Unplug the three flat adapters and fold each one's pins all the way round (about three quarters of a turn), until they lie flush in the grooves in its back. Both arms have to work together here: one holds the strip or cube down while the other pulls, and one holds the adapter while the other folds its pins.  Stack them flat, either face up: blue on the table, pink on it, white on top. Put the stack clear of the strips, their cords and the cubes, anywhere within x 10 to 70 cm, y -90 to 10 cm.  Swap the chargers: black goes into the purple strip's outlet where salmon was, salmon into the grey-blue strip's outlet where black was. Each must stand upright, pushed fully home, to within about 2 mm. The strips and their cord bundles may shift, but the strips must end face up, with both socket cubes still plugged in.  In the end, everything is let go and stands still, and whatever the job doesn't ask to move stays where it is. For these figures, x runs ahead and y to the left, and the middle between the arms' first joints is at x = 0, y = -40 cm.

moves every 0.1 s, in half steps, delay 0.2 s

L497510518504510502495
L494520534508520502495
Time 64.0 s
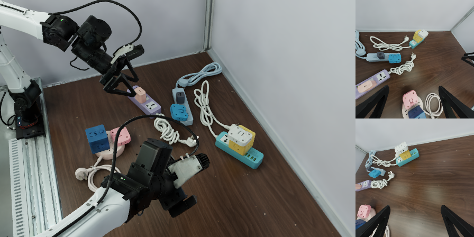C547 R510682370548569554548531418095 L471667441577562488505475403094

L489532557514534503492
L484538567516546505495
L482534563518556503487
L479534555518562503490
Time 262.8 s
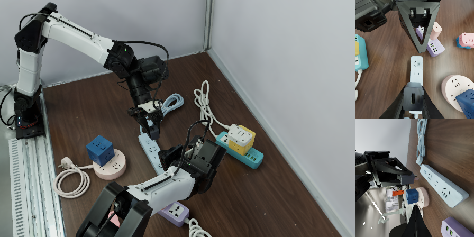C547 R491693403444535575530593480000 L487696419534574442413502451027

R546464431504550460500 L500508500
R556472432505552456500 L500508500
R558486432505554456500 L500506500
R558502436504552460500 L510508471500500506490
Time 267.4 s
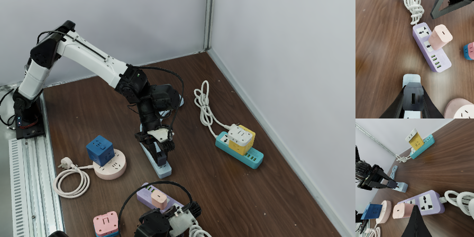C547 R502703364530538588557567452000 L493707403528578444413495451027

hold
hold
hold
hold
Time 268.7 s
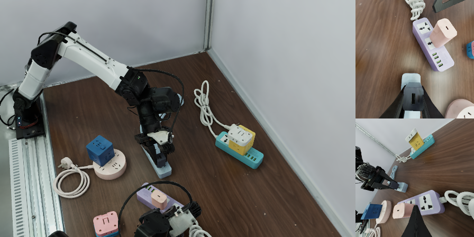C547 R502703364530538588557567452000 L492709403527579445413495450027

L500504500
hold
hold
L500500500500502502525
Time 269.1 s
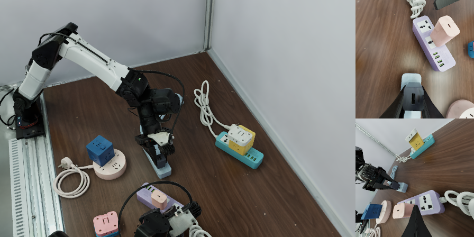C547 R502703364530538588557567452000 L492710403526579445414494450027

L500498500500500500525
L500498500500500500524
L500496498
L496472508
L493450516
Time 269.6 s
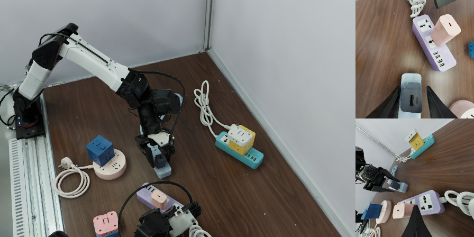C547 R502703364530538588557567452000 L492711403526579445414494450050

L489422515500496498500
L485390509500494496500
L492376504500492492500
R500478498 L497372476499482488500
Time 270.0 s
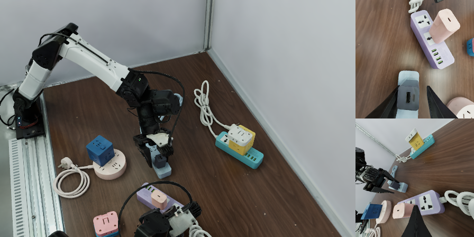C547 R502703364530538588557567452000 L490711404523581446414491450050

R500456496 L493388450501472488500
R500444496 L486416443502470492500
R502418494 L486430429504464492500
R502408494 L496432430503458488500
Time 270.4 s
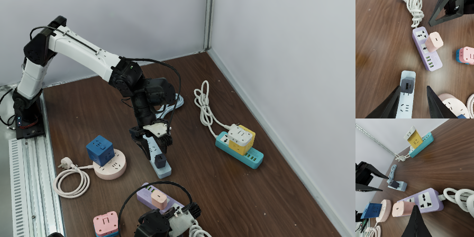C547 R501703363529540587556566450000 L489699400529581449417494444050

R504418496 L507430449501458486500
R504466504 L515426447499456482500
R506520506 L517428445499454480500
R506552508 L519434447497456480500
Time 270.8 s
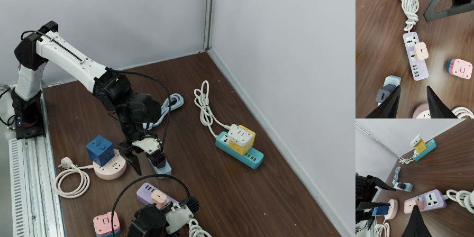C547 R500693361530539587557567451000 L483698388533584457425495434050

R507554512 L523454453497462482500
R507532514506498496500 L526478462497468486500
R511508521511498491500 L530496472499472488500
R513496519511500491500 L533502482499476490500
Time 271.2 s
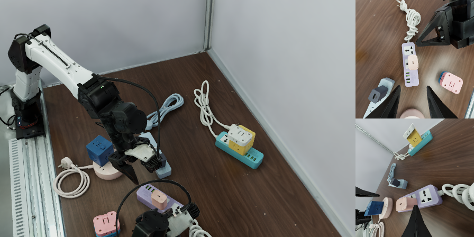C547 R500703361528544585554566448000 L482693378543582463436499423050

R511490515511500491500 L531500488499482490500
R509484509510500493500 L531490490497488488500
R506482508510500493500 L531484490495492488500
R506484506508500496500 L529484488495494488500
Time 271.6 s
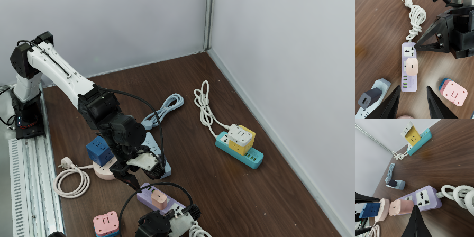C547 R501706363528542586555566449000 L483698376546583469443501418050

R504488506506500496500 L529488488495496488500
R504488506506500496500 L529490488497496488500
R504490504 L527486490497496490500
R502494502 L524482493497496490500
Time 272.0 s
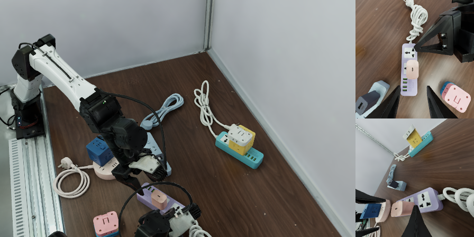C547 R501704363529540587556567450000 L484700376547583469444501417050

L522476493497498490500
L520472495497498490500
L520470495497498490500
L520472495497498490500
